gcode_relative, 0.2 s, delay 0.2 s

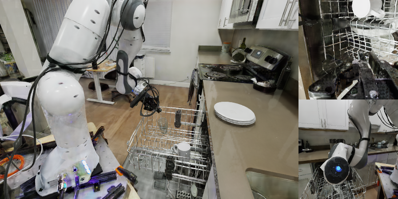R 516 136 -37, 50 -57 -66, -41 51 -75, 9. Camera -16 -501 451, 52 73 -44, 81 -58 0

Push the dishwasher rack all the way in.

G91 G1 X-11.5 Y14.4 Z-7.9 A0.7 B0.6 C-0.2 S4.3
